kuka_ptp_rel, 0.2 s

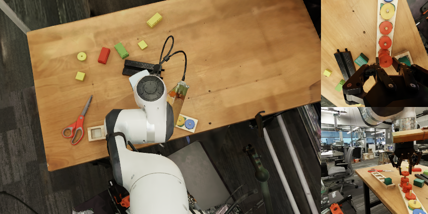R joints -23 -21 4 -159 5 145 -68, 381 -128 87, 12 -4 -99, -71 70 -11, 35. Camera 119 -40 1118, 23 -11 -97, -44 -90 0

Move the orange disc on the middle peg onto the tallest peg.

PTP_REL {A1 -0.19, A2 0.21, A3 0.32, A4 -0.01, A5 -0.43, A6 0.12, A7 0.54}
GRIP(0.0)
